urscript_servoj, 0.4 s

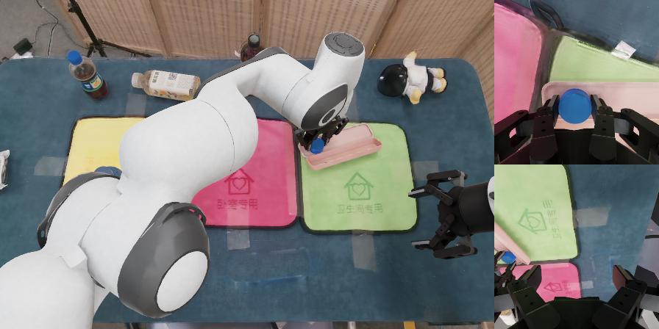R joints -132 38 110 -148 -14 125 40, 391 -320 207, 1 42 -91, -100 2 0, 85. L joints -16 61 -26 -66 20 118 -109, 615 -171 33, -11 -5 -99, 40 -92 0, 37. Camera 235 -11 836, 36 2 -93, 7 -100 1
servoj([-2.2979, 0.6684, 1.9163, -2.5793, -0.2440, 2.1904, 0.7047]) # right
rq_move(1) # right
servoj([-0.2815, 1.0632, -0.4603, -1.1559, 0.3415, 2.0676, -1.9084]) # left
rq_move(143) # left

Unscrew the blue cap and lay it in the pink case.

rq_move(0) # right
servoj([-0.2757, 1.0299, -0.4695, -1.1620, 0.3309, 2.0371, -1.9098]) # left
rq_move(254) # left
